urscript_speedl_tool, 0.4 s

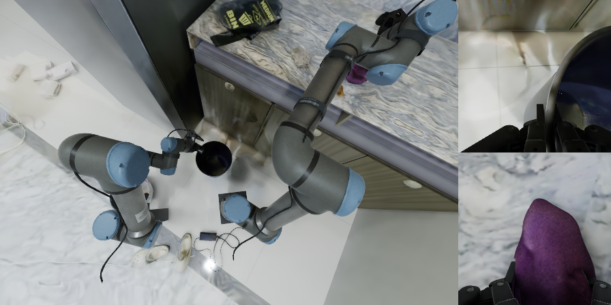R 544 537 577, 11 87 47, 97 0 -23, 58. L -149 1028 353, 43 87 25, 77 -21 -60, 8. Camera 1426, 3 95 30, 100 -3 0

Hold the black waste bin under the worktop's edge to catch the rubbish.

speedl(in_tool([0.006, 0.005, 0.003, -0.12, 0.00, 0.22]), a=5) # right
rq_move(201) # right
speedl(in_tool([0.034, 0.030, -0.012, 0.00, 0.00, 0.00]), a=5) # left
rq_move(255) # left
